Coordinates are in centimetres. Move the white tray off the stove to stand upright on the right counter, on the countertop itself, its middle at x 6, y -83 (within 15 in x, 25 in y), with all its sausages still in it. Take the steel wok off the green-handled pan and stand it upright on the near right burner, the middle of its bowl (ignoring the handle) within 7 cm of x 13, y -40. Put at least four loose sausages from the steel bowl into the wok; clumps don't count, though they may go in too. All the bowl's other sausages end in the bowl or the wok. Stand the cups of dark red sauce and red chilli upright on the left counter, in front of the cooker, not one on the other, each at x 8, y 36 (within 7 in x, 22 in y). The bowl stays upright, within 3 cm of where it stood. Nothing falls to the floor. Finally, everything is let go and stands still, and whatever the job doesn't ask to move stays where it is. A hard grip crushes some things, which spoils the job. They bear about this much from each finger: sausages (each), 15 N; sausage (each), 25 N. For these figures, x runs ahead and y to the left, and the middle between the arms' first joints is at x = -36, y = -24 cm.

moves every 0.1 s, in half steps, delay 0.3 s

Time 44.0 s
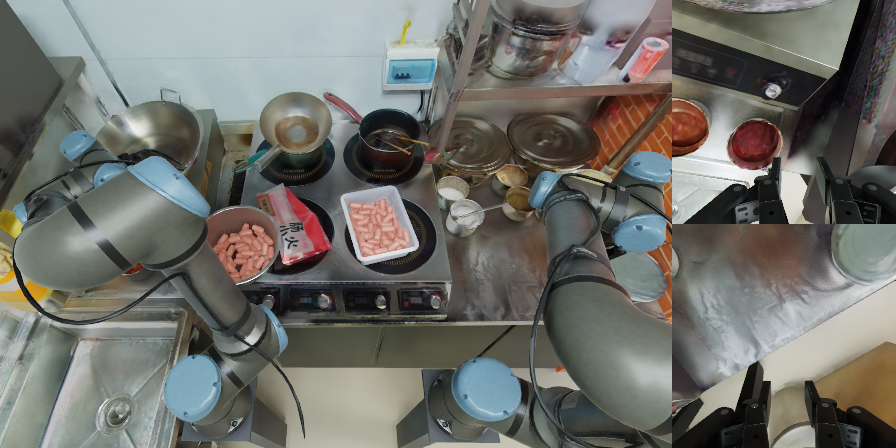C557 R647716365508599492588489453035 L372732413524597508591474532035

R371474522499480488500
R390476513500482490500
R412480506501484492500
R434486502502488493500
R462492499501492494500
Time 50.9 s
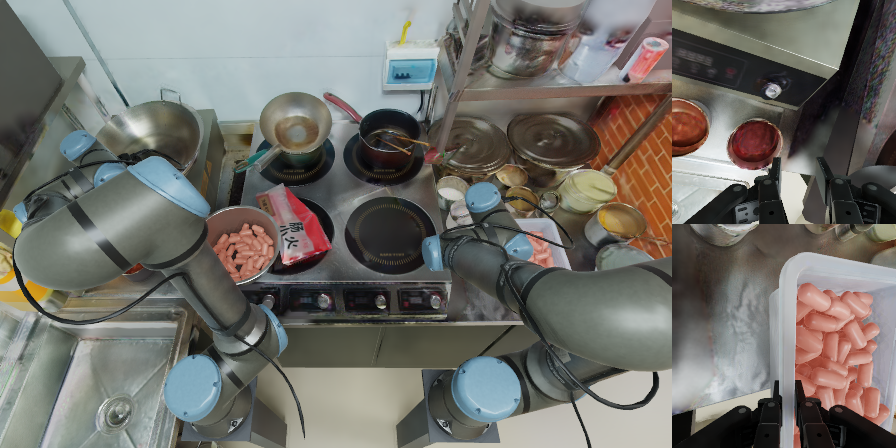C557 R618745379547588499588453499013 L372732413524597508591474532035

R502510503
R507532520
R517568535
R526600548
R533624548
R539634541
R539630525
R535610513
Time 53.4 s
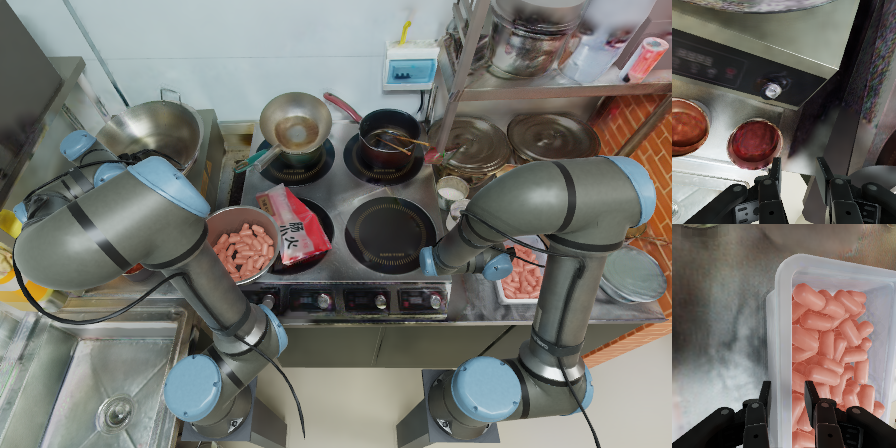C557 R628780390547588499588453499035 L372732413524597508591474532035

hold
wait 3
R506498501498502501500
R521492502496506508500
R548482504496514518500
R576468501498520527500
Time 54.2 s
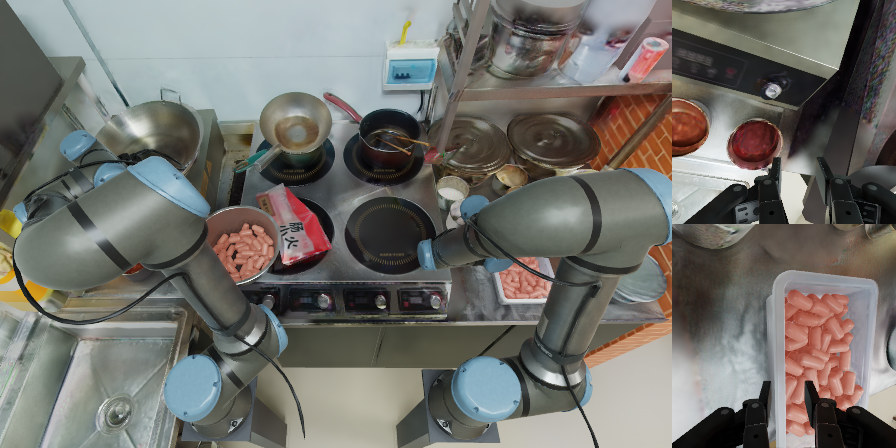C557 R624771390547588499588453499035 L372732413524597508591474532035

R599452498498526531500
R617434489502528536500
R630418482506528538500
R634406469511526537500
R629402462512524533500
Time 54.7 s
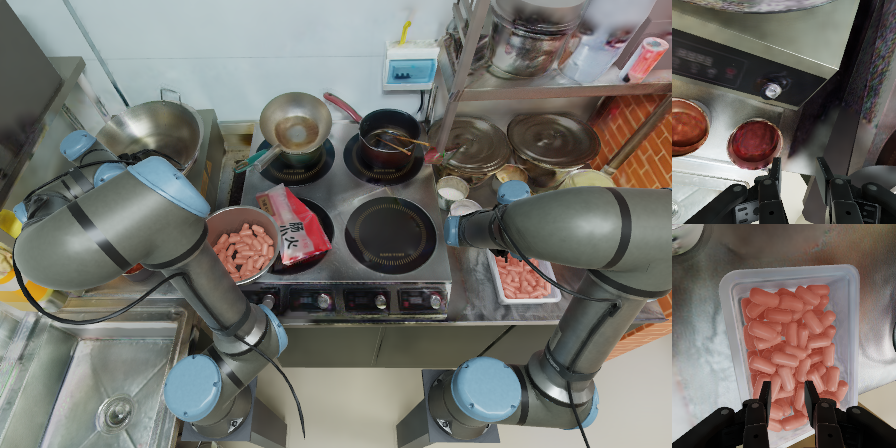C557 R638764390531595492594469487035 L372732413524597508591474532035

R613406457515522526500
R590422460514516519500
R557448472508510511500
R528476487504504505500
R507492500
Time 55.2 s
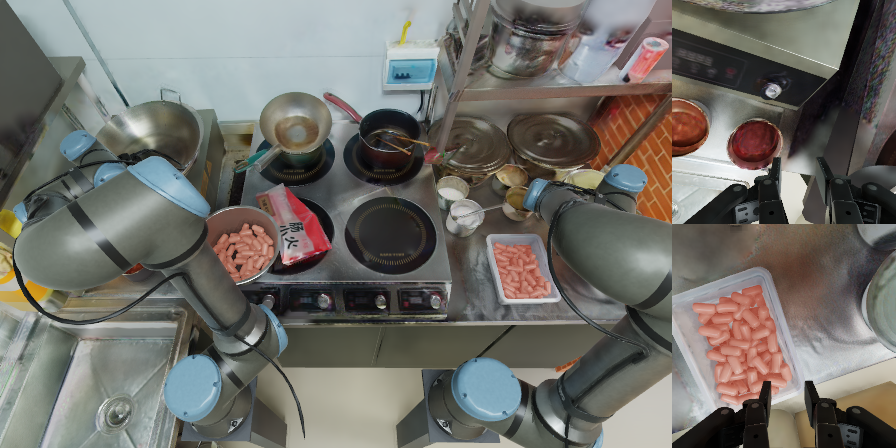C557 R666744382504600497595495468035 L372732413524597508591474532035

hold
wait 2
L503498518502500499500
L515490559508504497500
L535478619512508493500
L561466674519514488500
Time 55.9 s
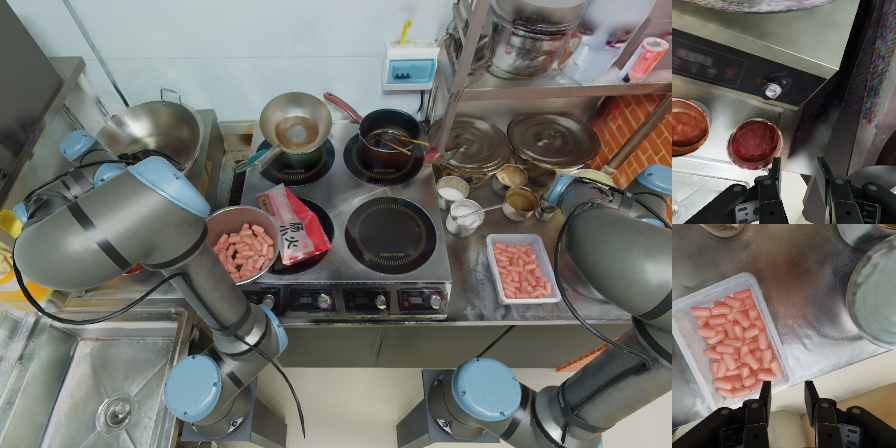C557 R671740380500600499594500465035 L372732413524597508591474532035

L593460713522518486500
L625458732524522482500
L657458732524522479500
L679460718523522478500
L691464689520522477500
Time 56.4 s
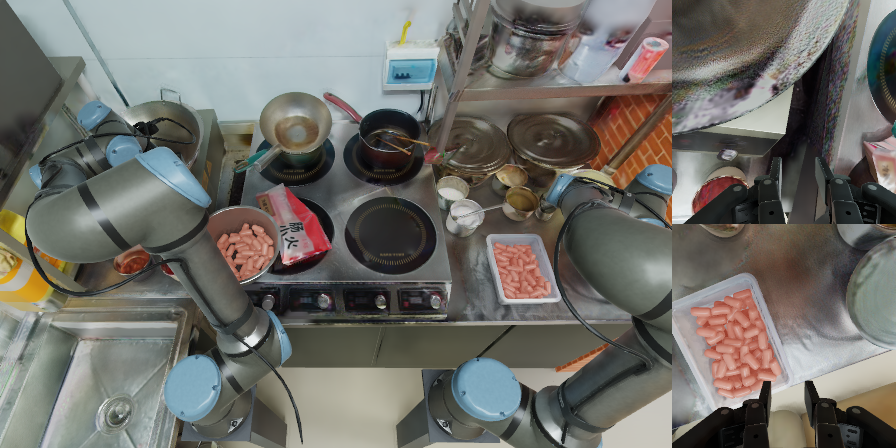C557 R671740380500600499594500465035 L384725446532593518591464520035

L680470652516520481500
L650478610512516483500
L601486564507510490500
L549496528504506495500
L515500506
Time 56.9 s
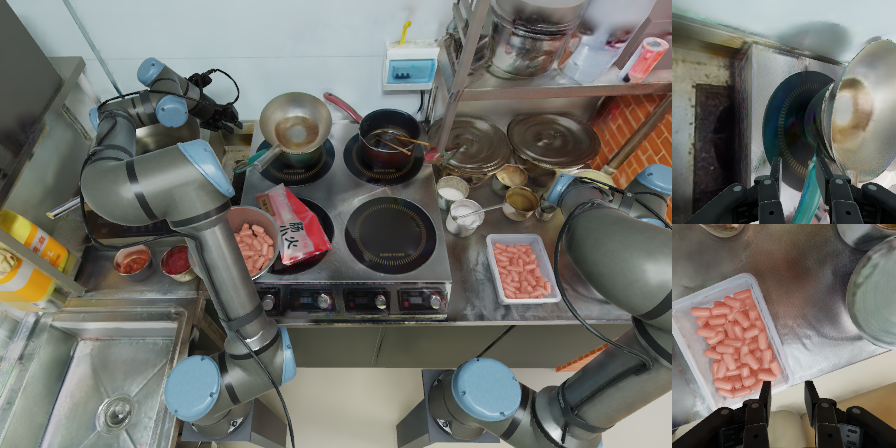C557 R671740380500600499594500465035 L423717490550583525586448498035

L503502500
hold
hold
L518526511
L548572531499500498500
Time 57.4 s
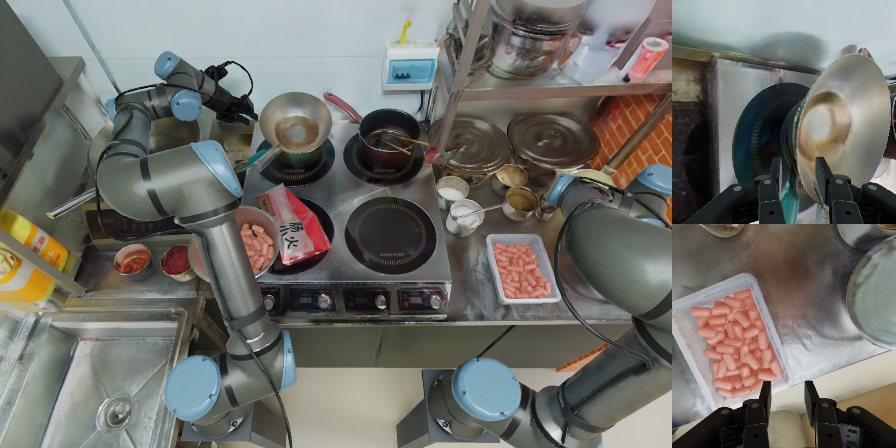C557 R671740380500600499594500465035 L431716496554580525584446494035

L562594536
L542562523
L515520506
hold
hold
hold
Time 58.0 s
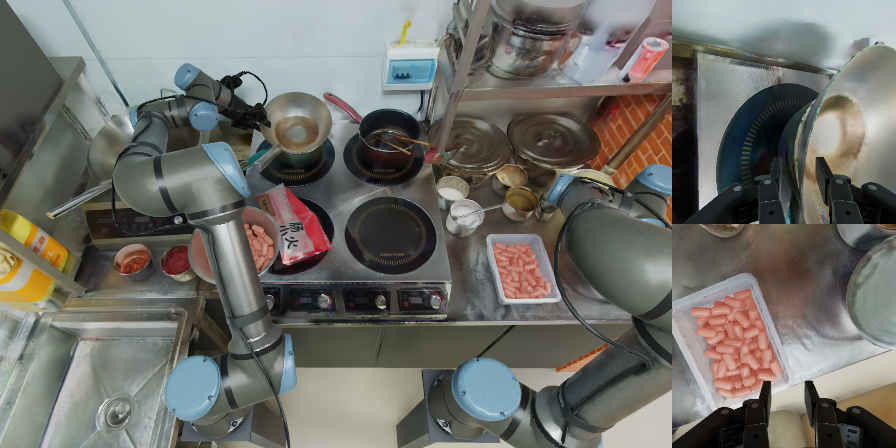C557 R671740380500600499594500465035 L440728501554580525583445494035

hold
L500500500499500498465
L500500500499500498465
L500498500500500500466
L497500500500500500481
L497500500500500500495
L499500498500500500495
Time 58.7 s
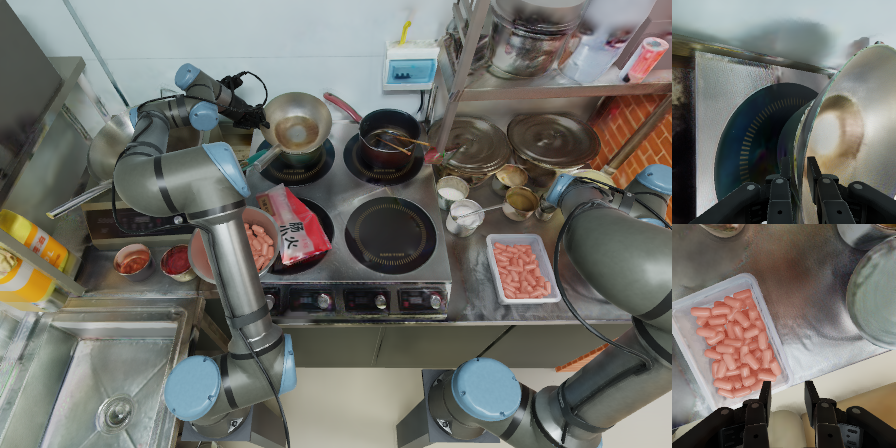C557 R671740380500600499594500465035 L440728501555580524583445494012

L497500500500500500495
L506472488497500500495
L521410462489500498495
L539350435483500498495
L543348437486500498495
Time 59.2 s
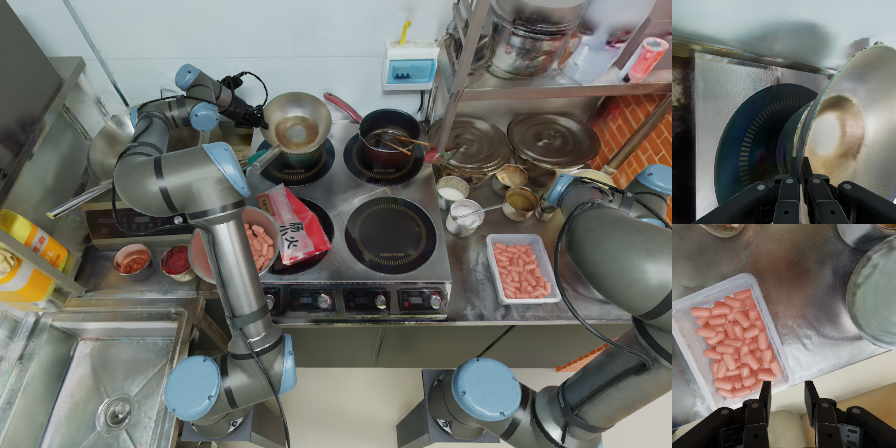C557 R671740380500600499594500465035 L440728500555580525583445494006

L525410464493500500495
L510466490
L504488502
L504490502
L503492500
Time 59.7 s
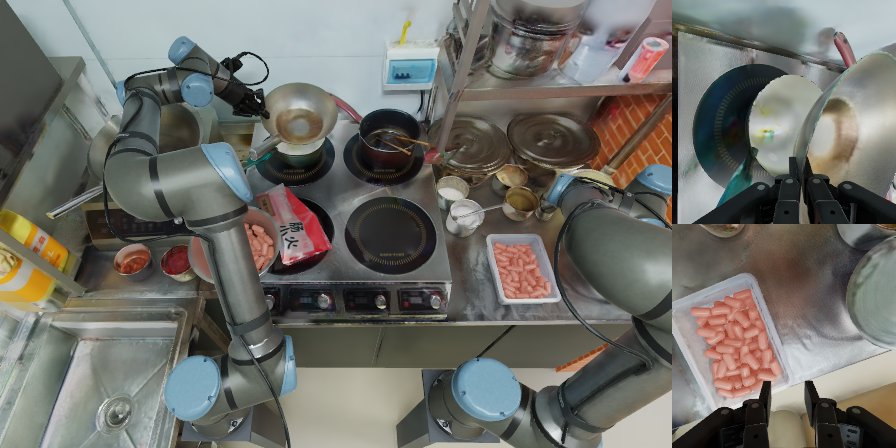C557 R671740380500600499594500465035 L445707490555582517583444500006

L503492500
L503492500
L503494500
L501494502
hold
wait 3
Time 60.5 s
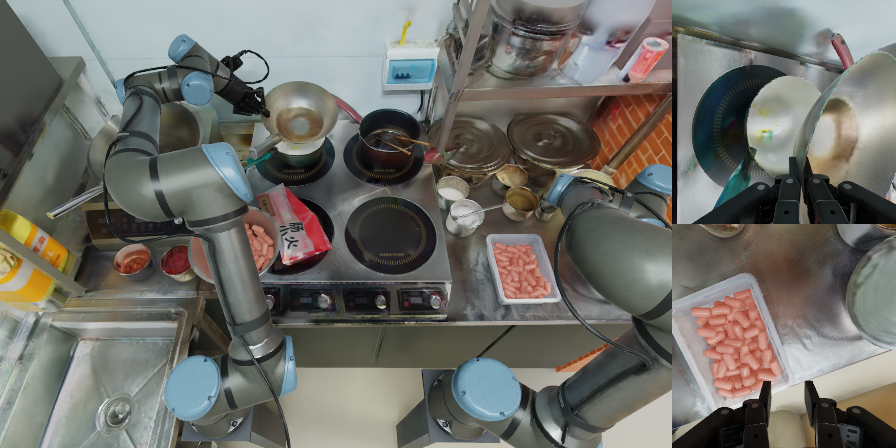C557 R671740380500600499594500465035 L446706490555582517583444500006

L512504493
L544508479499500498495
L592516456496500498495
L635524430493500498495
L667532402492500499495
L683538374490500500495
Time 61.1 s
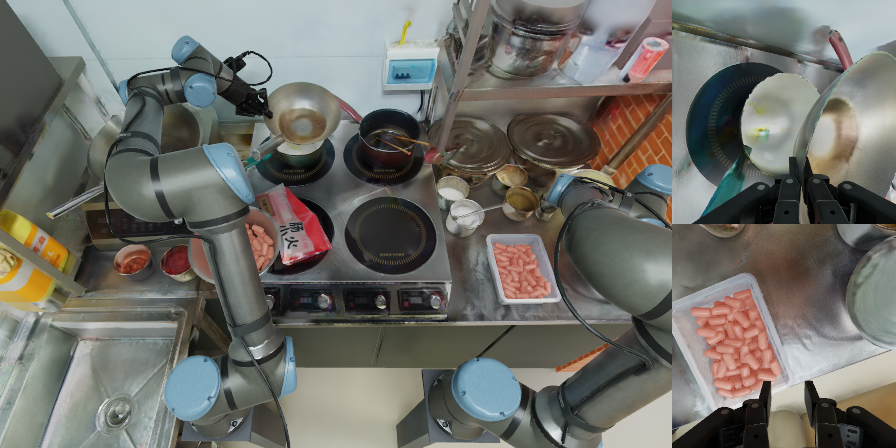C557 R671740380500600499594500465035 L450707488556581517583444500006

L688542348490500500495
L679544329490500500495
L661546321492500499495
L637542326492500499495
L609538342492500499495
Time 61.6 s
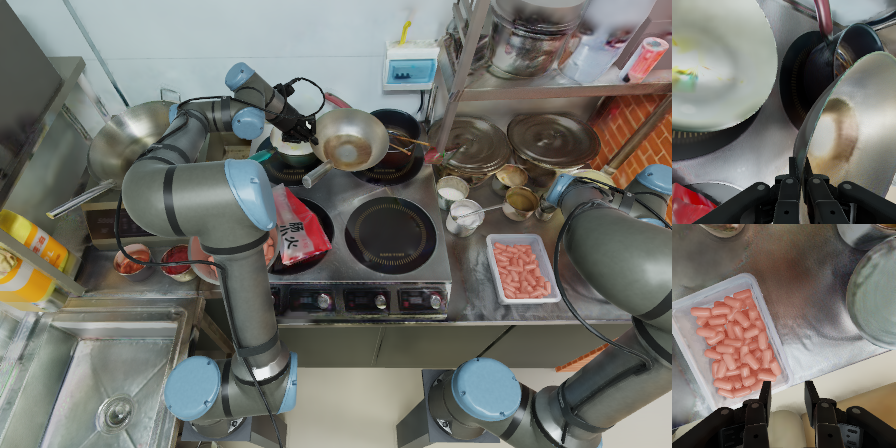C557 R671740380500600499594500465035 L489715462556582511582443504005

L579528373493500500495
L546520418
L519510463
L504504492
hold
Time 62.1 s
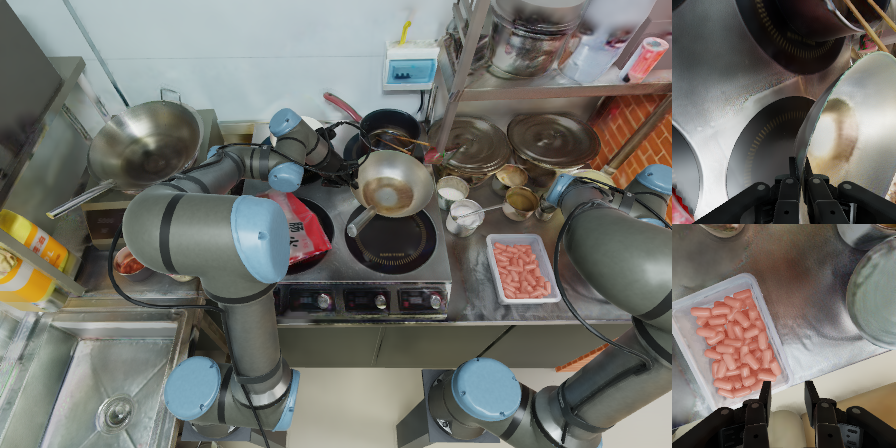C557 R671740380500600499594500465035 L515723427557582506582443508005

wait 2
L500526483
L500580437
L499624393
L498614391
L498560441
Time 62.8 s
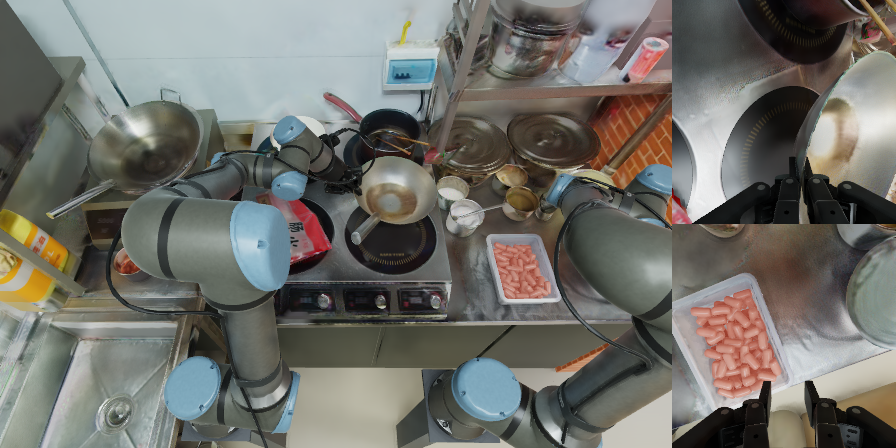C557 R671740380500600499594500465035 L517726423557582506582443508005

L500520483
L500504500
L500506497
L500506497
L500504497
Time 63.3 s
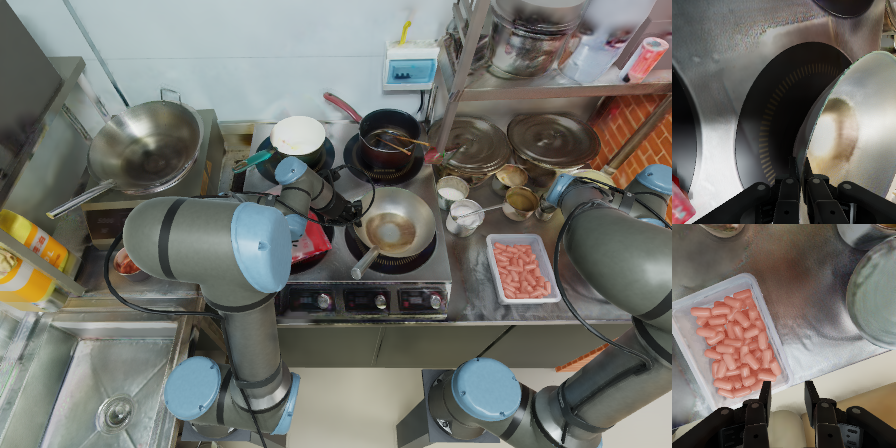C557 R671740380500600499594500465035 L516741408557582506582443507005

hold
L500500500500500500521
L500500500500500500521
L500500500500500500521
L500500500500500500510
hold
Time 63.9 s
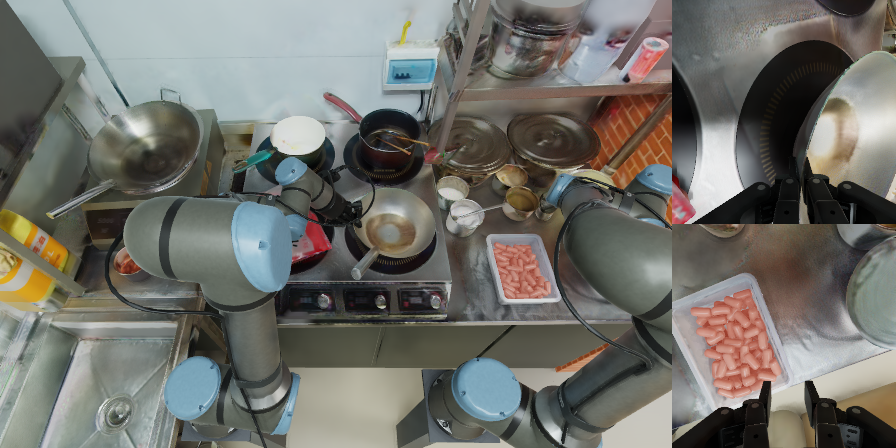C557 R671740380500600499594500465035 L516742408557582506582443508011

hold
L494494499
L479476498500502503500
L456448495
L436420491500502507500
L420400480502502509500
L411390462500504510500
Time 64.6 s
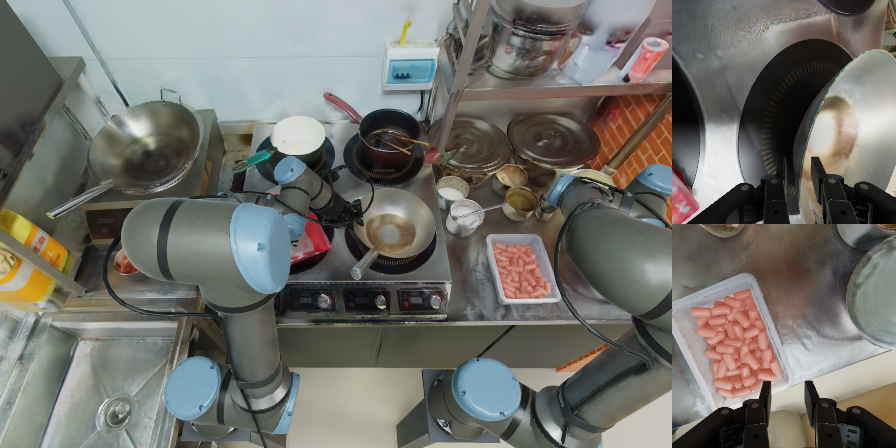C557 R671740380500600499594500465035 L515740407556583505582444508026

L406382448500506510500
L409384433497506510500
L417390423497506510500
L429404419498506507500
L442420423499506506500
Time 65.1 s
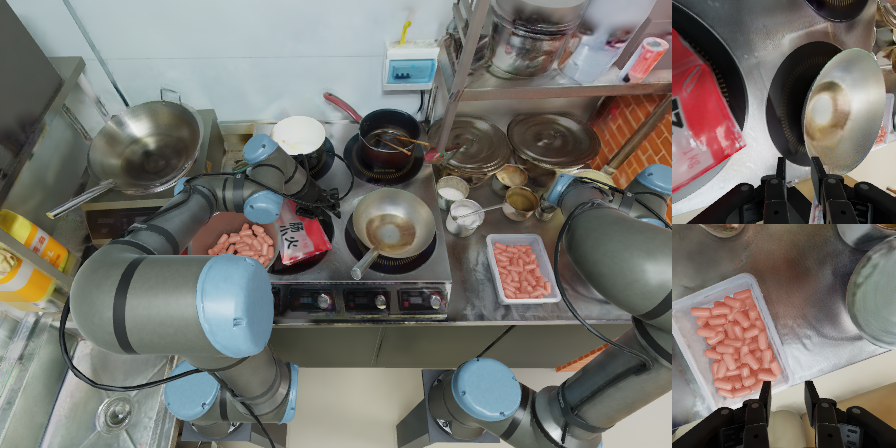C557 R671740380500600499594500465035 L497718399551586502586449506026

L457440437498504504500
L473462458
L487482480
L495492496
hold
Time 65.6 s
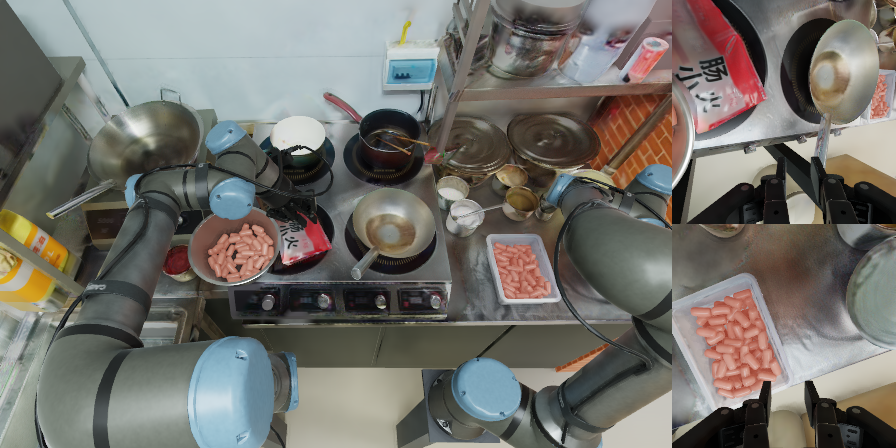C557 R671740380500600499594500465035 L483700382547588498588453503026

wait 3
L490506503502502503500
L468530514504506512500
L432562529506512525500
L396594541505518536500
L365610547505524546500
